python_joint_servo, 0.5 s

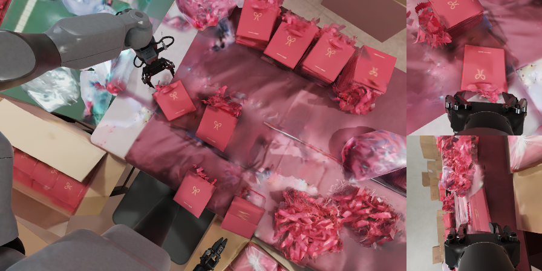R joints -133 73 15 105 117 26 -48, 127 -258 49, 93 -19 -33, -32 6 -94, 52. L joints -34 -59 115 -57 -37 -23 52, 539 280 71, -12 -24 -96, -88 47 -1, 89. Camera 367 -16 951, 8 5 -100, 53 -85 0
right.servo_j([-2.323, 1.275, 0.264, 1.835, 2.034, 0.449, -0.830])
right.gripper.move(0.052)
left.servo_j([-0.595, -1.032, 2.003, -0.997, -0.643, -0.404, 0.904])
left.gripper.move(0.089)

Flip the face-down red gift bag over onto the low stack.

right.servo_j([-2.263, 1.263, 0.239, 1.766, 2.069, 0.450, -0.857])
left.servo_j([-0.494, -1.079, 1.970, -0.819, -0.634, -0.497, 0.947])
